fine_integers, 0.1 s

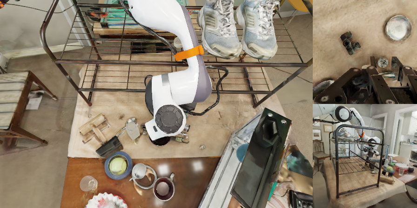R 645 139 37, -32 12 -94, 38 93 -1, 31. Camera 908 65 739, -45 0 -89, 0 100 0
64538,13880,3688,-5402,-27444,-879,3121

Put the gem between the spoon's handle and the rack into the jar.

64261,14286,2403,-5358,-27473,-968,3084
